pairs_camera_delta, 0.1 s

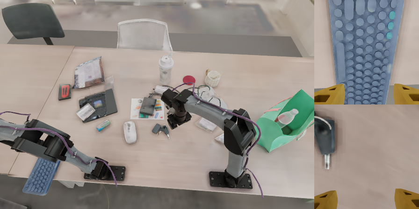R 112 102 894, 4 50 86, 88 -43 21, 49. L -565 209 793, 5 50 86, 100 3 -8, 42. Camera 912, 0 -53 -85

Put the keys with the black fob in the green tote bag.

R: position x=-33 y=+9 z=+23 rotation rx=+1.1 ry=-0.3 rz=+2.5 grip=+1 | L: position x=+0 y=+0 z=+0 rotation rx=-0.1 ry=+0.1 rz=+0.0 grip=+1
